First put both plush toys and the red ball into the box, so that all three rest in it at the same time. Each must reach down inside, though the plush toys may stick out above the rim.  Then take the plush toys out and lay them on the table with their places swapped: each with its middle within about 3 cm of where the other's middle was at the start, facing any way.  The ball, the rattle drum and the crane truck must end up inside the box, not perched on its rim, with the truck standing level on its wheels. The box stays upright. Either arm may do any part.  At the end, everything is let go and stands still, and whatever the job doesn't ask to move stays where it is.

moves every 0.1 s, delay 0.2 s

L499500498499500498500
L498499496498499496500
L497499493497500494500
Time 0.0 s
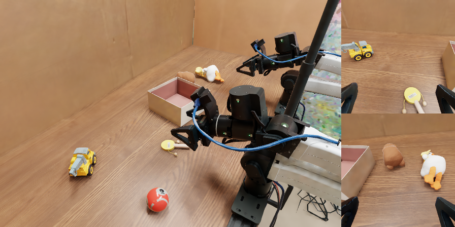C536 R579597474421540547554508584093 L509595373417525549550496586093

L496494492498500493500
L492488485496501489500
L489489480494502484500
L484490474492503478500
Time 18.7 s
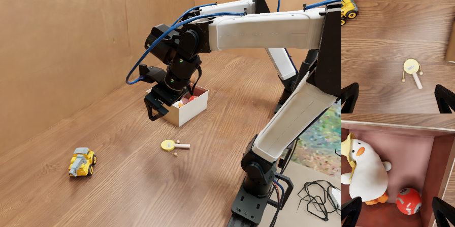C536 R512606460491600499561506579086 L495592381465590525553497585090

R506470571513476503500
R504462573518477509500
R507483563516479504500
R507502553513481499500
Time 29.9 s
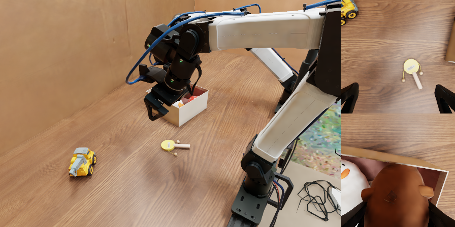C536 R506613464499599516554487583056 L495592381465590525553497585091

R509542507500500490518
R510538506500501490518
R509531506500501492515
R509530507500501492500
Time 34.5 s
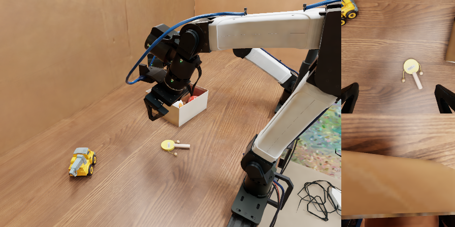C536 R506628464508598518557481580074 L495592381465590525553497585091

R500495500
R500496500
R500496500499500501460
R500496500499500501460
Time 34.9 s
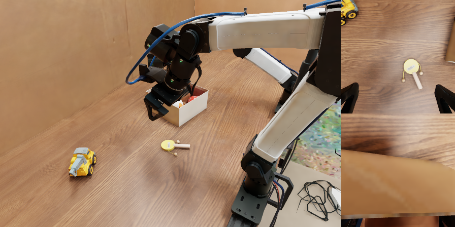C536 R506628464508598518556481581074 L495592381465590525553497585091

R499496500500500501460
R499497501500501501460
R499498501500501501460
R499498501
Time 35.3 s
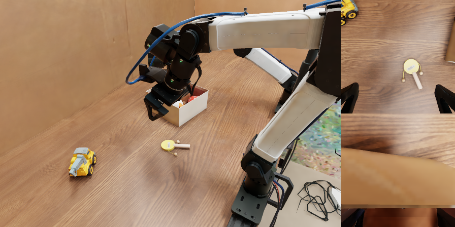C536 R506627464508598517556482581061 L495592381465590525553497585091

hold
R500490500501500501490
R501481500501500502490
R503458499501500506490
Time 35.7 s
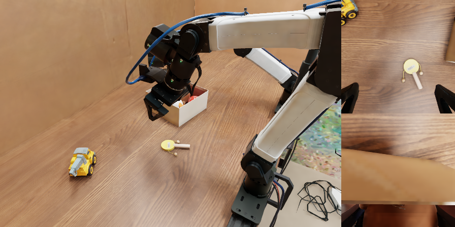C536 R506627464507598517556482581061 L495592381465590525553497585091

R504439498502500509490
R506423500503502513490
R506418503503504516490
R514435519503506511490
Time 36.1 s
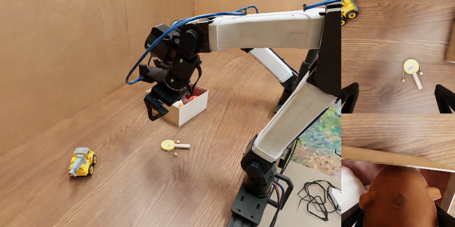C536 R506613464499598517558486581061 L495592381465590525553497585091

R523454535503508505490
R533490557501509493490
R539516569499509485490
R545531571497507481490
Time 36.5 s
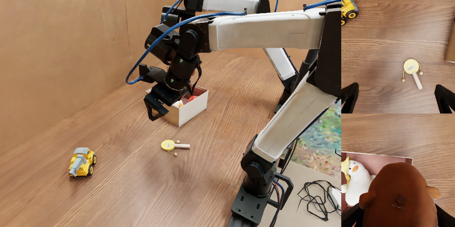C536 R512591470489597519564492577061 L495592381465590525553497585091

R547539568495506480490
R548544565493504481490
R548545564492504483490
R546543566494504488490
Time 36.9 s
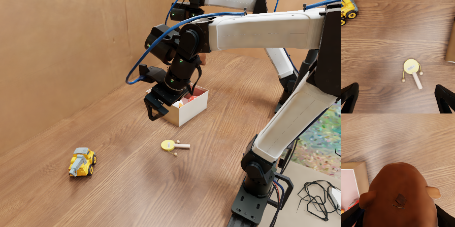C536 R527593496503598518573485567061 L495592381465590525553497585091

R544541566495504492490
R537545558496503494490
R533550550497502495490
R521551528496501495490
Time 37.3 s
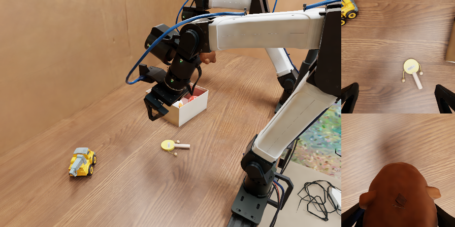C536 R543600520511598514578483560061 L495592381465590525553497585091

R511549511496500495490
R504538501496499495490
R501528496496498495490
R500521497496499495490
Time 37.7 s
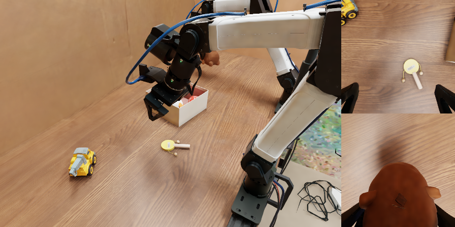C536 R551609532511598515581483556061 L495592381465590525553497585091

R500521497497499496490
R499520497497499496490
R500520497496499496490
R500518497497499496490
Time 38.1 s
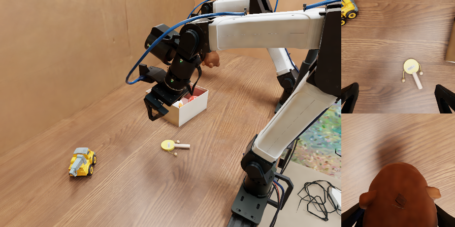C536 R551610532511598515581483556061 L495592381465590525553497585091

R499513498498499497490
R499505498
hold
hold
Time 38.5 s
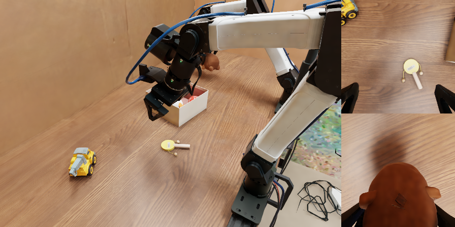C536 R551615531514598512580482557061 L495592381465590525553497585091

hold
hold
hold
hold
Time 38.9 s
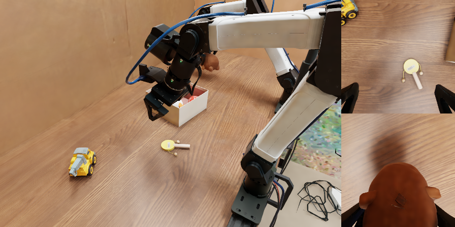C536 R551615531514598512580482557061 L495592381465590525553497585091

R500495501501494501490
R498491501502488502490
R498494500503480502490
R497493500503475502490
R499503498502480501490
R498514498501487501490
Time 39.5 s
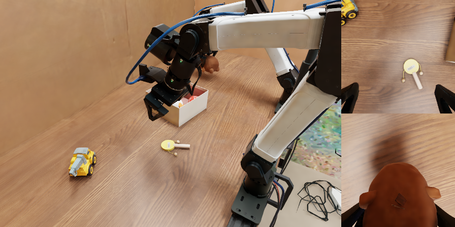C536 R551619530513598513572481566061 L495592381465590525553497585091

R500518498500493500490
R500515498500497500490
R499508500
R500504499
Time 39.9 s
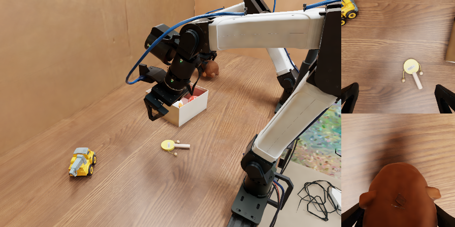C536 R551625530512598515563481576061 L495592381465590525553497585091

R499502500
hold
hold
hold
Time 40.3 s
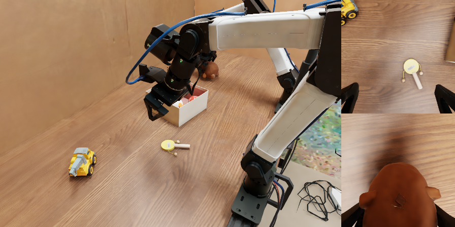C536 R551626530511598515562481576061 L495592381465590525553497585091

hold
R500501500500500500504
hold
hold
hold
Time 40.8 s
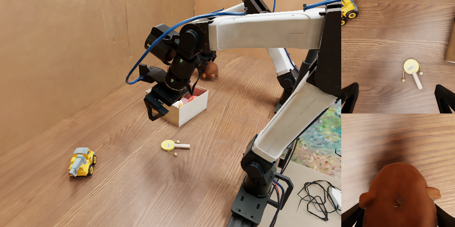C536 R550626530511598515562481576061 L495592381465590525553497585091

hold
R500501500500500500514
R500501500500500500513
R501501499500500500508
R500501499
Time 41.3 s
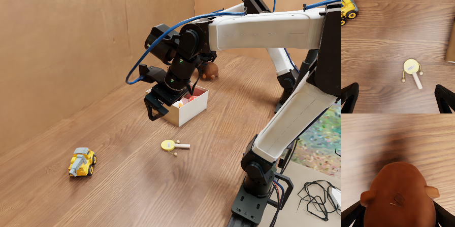C536 R550626530511598515562481576069 L495592381465590525553497585091

R500500500
hold
hold
hold
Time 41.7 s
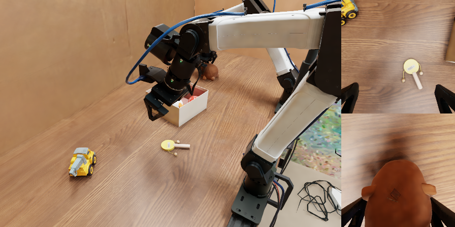C536 R550627529511598515562481576073 L495592381465590525553497585091

R496477502501500503507
R493455504502499505507
R486436496502498508500 L493500501500501500500
R480425488501497511500 L485499502500503500500
R473434463498496513500 L478499500500507501500
R466446445497496514500 L474497499501510502500
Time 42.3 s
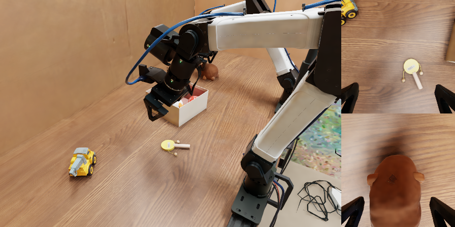C536 R550619528513598514561481577079 L495593381466591524553497585091

R460461430495496515505 L462498497502518502500
R459472423493498515505 L451499496503525502500
R462479421491499513500 L441502494504532502500
R462478423491501514500 L439504495504538501500
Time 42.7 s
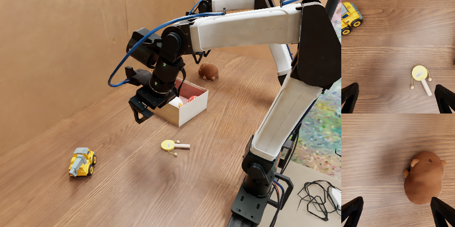C536 R540605512502599513555488582082 L484594379468591526558497581091

R462475424491501515500 L439503497505541502500
R461472424491501515500 L439502498506542504500
R460475424491501514506 L445500500507539505500
R459479424490501513506 L450499501507535506500
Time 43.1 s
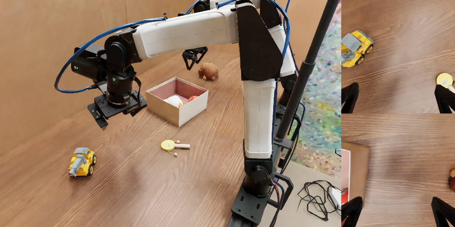C536 R526602486492600506551499586083 L463597374480591535579493561091

R458477424490501513505 L459500502507530506500
R458477425490501513500 L463501501506527506500
R466498435490502509500 L465511500506526511500
R476521446490502504500 L463520499507527516500
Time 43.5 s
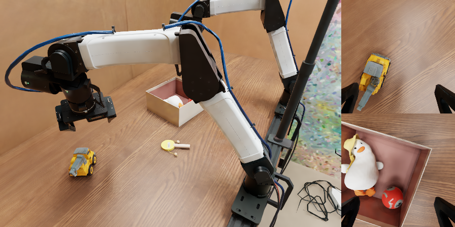C536 R514597461480598499545510589090 L446598373492590543594493534091

R488534467491503501500 L477526499506525513500
R498539482492503499500 L488526501505523509500
R503526493494502498500 L497516503505516505500
R504512496495502498500 L498506505504510504500
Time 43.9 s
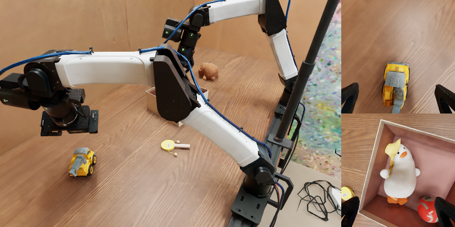C536 R504602445471596493542520588091 L436605371493587548599502511091

R501502497496502500500 L498500504504506503500
R501501497496502500500 L499500503504503502500
R501500498496501500500 L499500503504502501500
R501499497497501500500 L501500502504502500500
